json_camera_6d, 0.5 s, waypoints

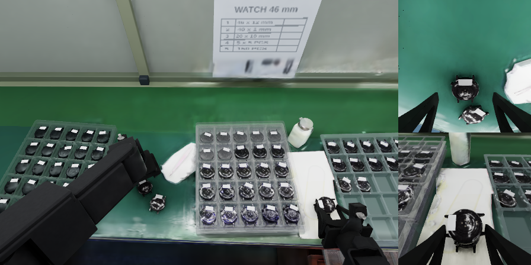R 344 205 649, -2 -47 88, 100 -5 0, 50. L -168 138 711, 1 54 84, 89 -39 24, 71. Camera 670, -3 -55 -84
{"right": {"position": [0.344, 0.205, 0.649], "rotation": [-0.046, -0.880, -0.472, 0.999, -0.052, 0.000], "gripper": 0.050}, "left": {"position": [-0.168, 0.138, 0.711], "rotation": [-0.455, -0.746, 0.487, 0.890, -0.389, 0.237], "gripper": 0.071}}

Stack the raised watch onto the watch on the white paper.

{"right": {"position": [0.346, 0.217, 0.660], "rotation": [-0.047, -0.886, -0.461, 0.999, -0.052, -0.002], "gripper": 0.045}, "left": {"position": [-0.167, 0.138, 0.711], "rotation": [-0.456, -0.744, 0.489, 0.890, -0.392, 0.234], "gripper": 0.071}}
